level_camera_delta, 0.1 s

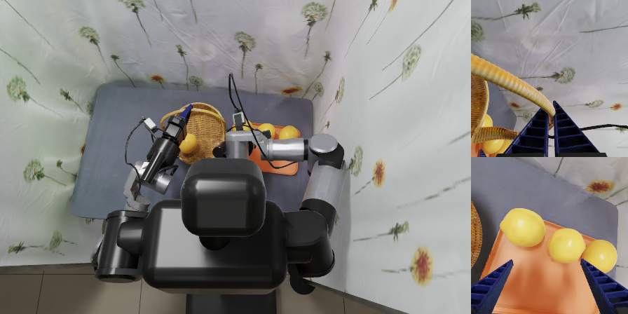R 62 1174 462, 19 80 56, 94 -31 14, 98. L -159 986 491, 34 11 93, 10 -99 8, 8. Camera 1289, 0 95 30, 100 0 0

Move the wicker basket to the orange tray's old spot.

R500500500500500500501 L497500505500500500492
